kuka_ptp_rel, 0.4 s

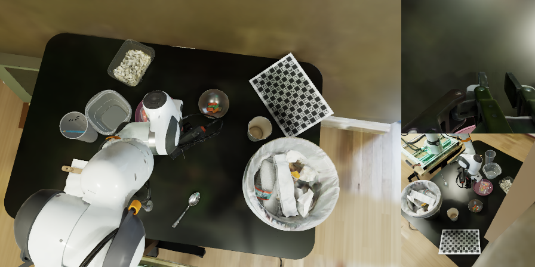R joints -10 34 1 -119 -22 145 -39, 532 -108 62, -15 -18 -97, -74 67 -1, 26. Camera 340 -230 1188, 21 5 -98, 20 -98 0

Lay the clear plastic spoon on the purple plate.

PTP_REL {A1 -1.11, A2 -3.39, A3 -2.67, A4 -5.41, A5 4.65, A6 -0.98, A7 8.61}
GRIP(25.8)
